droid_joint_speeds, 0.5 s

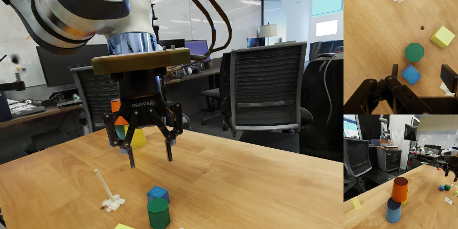R joints -21 10 9 -133 -23 137 -55, 474 -149 116, -13 -22 -97, -87 50 0, 64. Camera 299 -441 291, 60 75 -27, 75 -65 -12

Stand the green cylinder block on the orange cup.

[0.00, 0.14, -0.05, -0.02, -0.10, 0.15, 0.07, 0.28]
